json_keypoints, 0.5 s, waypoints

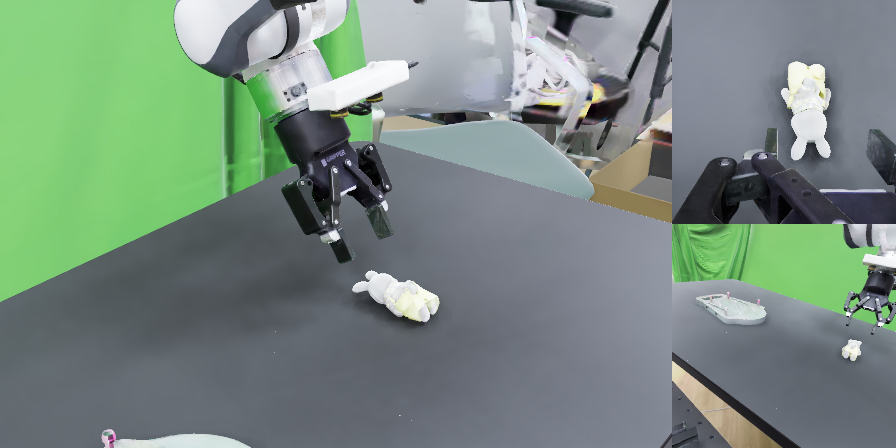R 591 -193 69, -54 -5 -84, -9 100 -1, 66. Camera -41 546 566, 61 -66 -44, -74 -68 0
{"arm": {"points": [655.6, -186.6, 170.4, 595.2, -235.5, 69.4, 587.5, -150.3, 69.0]}}

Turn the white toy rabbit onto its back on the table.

{"arm": {"points": [636.5, -191.7, 118.9, 574.9, -241.4, 19.1, 565.8, -156.5, 19.0]}}
